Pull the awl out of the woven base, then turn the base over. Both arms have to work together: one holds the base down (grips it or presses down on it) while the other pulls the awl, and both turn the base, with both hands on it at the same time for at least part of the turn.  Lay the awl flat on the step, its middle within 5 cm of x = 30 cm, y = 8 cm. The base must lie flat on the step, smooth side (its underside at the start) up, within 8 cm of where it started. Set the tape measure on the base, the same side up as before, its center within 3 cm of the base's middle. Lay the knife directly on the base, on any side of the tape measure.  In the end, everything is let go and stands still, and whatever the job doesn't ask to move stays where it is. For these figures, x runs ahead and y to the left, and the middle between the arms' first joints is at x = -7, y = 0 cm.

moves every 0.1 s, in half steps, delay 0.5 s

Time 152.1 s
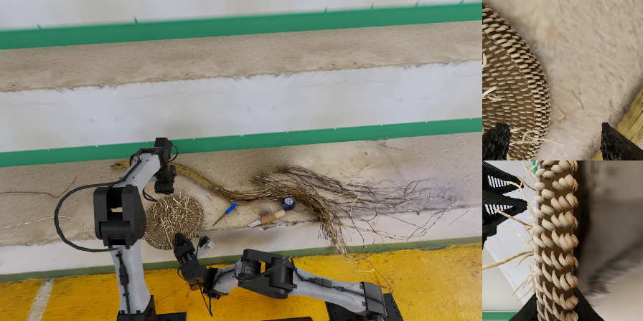C548 R431708349451501587500600499018 L417687391483595525508476597064

R496402499530500458490 L511358378496574556500
R496394499535500450490 L503376391497562550500
R496388499540500447490 L496390402498552544500
R496388499542500445490 L489410422499540536500
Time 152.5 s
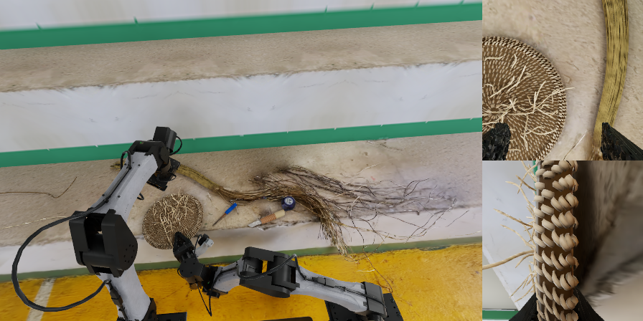C548 R431705349451504587510599501018 L424662378474589537552481583064

R498388500542500443490 L487418436502532529500
R498392498544500444490 L482428453507520519500
R500392498544500444490 L478432467510510512500
R500396498544500446490 L477436475513504508500
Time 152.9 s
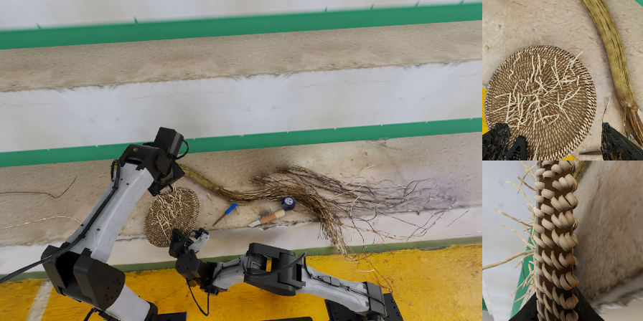C548 R430697349450506587536592515018 L431647364470584545580497560064

R502400498544502446490 L479438479514502504500
R502404498544502446490 L480438481516502504500
R502406498544502448490 L480438481516502502500
R502410498541502453490 L482446483514502502500
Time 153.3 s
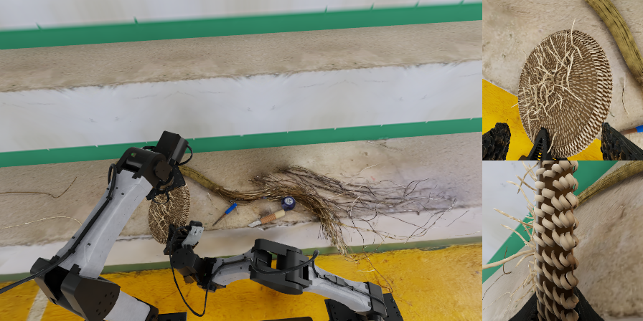C548 R430688349450506586563571532018 L432644358468583545587508548064

R502414498540502457490 L488462486510500501500
R502416498535502469490 L493486495
R504418501530504476490 L498504502
R504420501524504489490 L499510504
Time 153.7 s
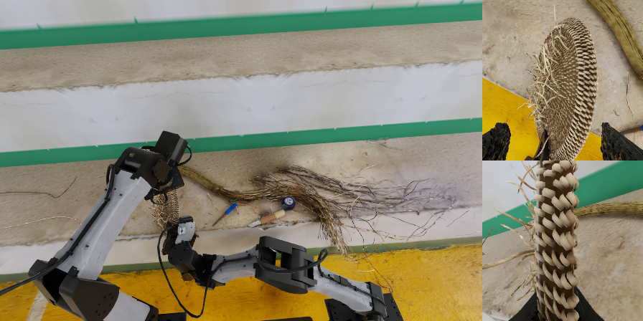C548 R429683349449507586581538545018 L431641357467582547588509547064

R504418501518506499490 L501510504
R504420501515506508490 L501508504
R504418501510506516490 L501508504
R504418501507506521490 L501508504
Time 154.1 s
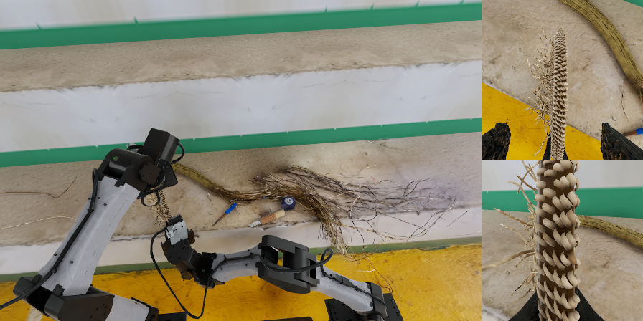C548 R429682348449508585586508551018 L429635355466579551588506548064

R504418501507506523490 L501508504
R504418501507506523490 L503508505
R502420500507504525490 L501508504
R500426500505504525490 L502504502
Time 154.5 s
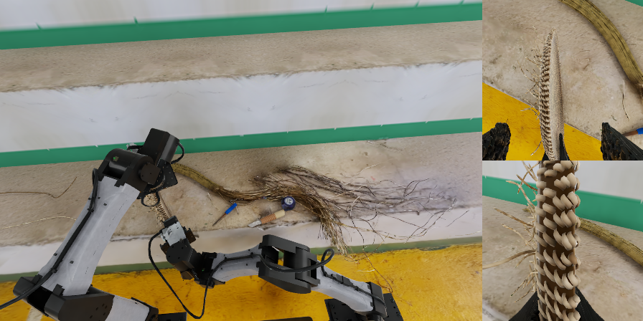C548 R429682348448509585585496552018 L429635355466579551588506548064

R498440500503502523490
R494460499501500518490
R494476499502500514490
R494488499501498510490
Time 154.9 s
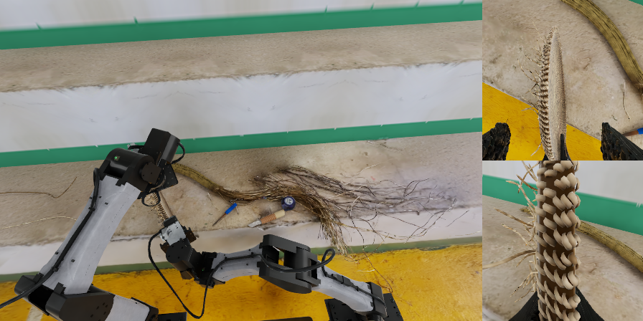C548 R430679349450508586586494550018 L429636356466579551588507547064

R496496499499498506490
R496504499
R496508499
R496508499
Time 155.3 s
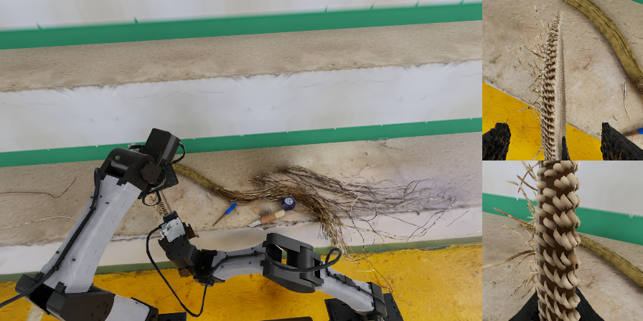C548 R431672349451503587587500549018 L429636356466579551588507547064

R496508497
R496510497
R496510497
R496510499
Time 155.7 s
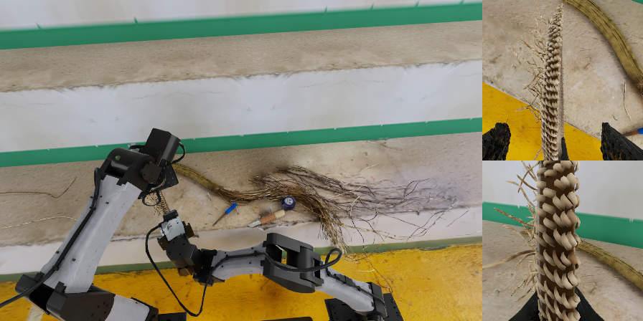C548 R430671349452501587587503548018 L429636356466579551588507547064

R498510500
R498508500
R498510500
R498510500
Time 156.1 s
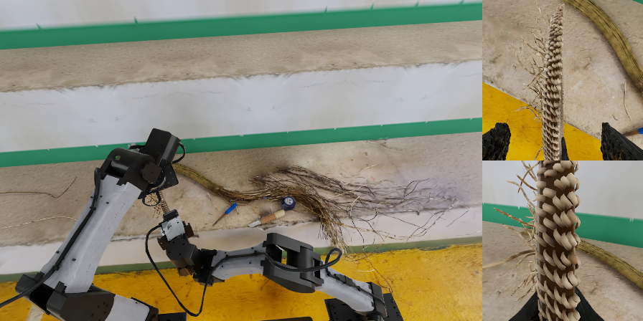C548 R430670349452501587587503548018 L429636356466579550588507547064

R498508500
R498510500
R498508500 L499506504
R498508500 L497510508
R498510500 L492518513
R498510500 L487520518
R500510500 L480526525
R500510500 L480530529
R500508500 L479532533505504497500
R500508500 L481532538505504495500
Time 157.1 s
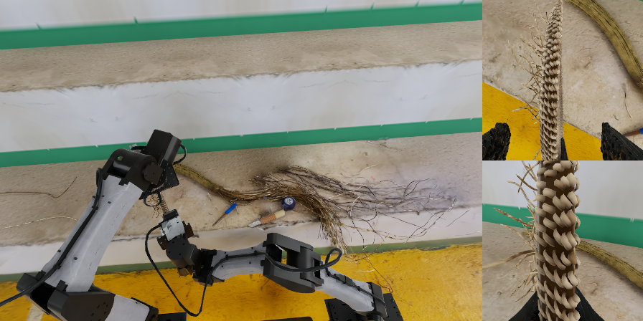C548 R430670349451501587587504549018 L429638356466580550588508547064

R500508500 L485524536507506495500
R500506500 L491518535507506495500
R500506500 L496514528506506497460
R500506500 L499510524506504497460
